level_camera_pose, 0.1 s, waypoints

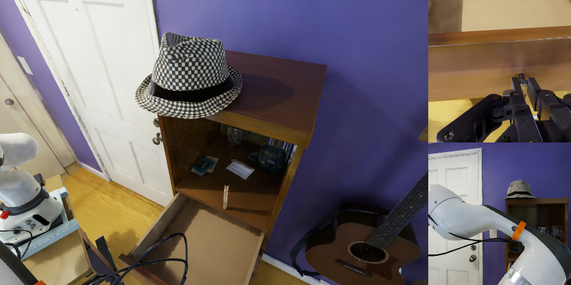R -115 648 119, 42 61 67, 85 0 -53, 14. Camera 202, 1 64 77, 100 -1 0
R471662280542561567585500447014

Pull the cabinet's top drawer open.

R468662273541563566585500447000
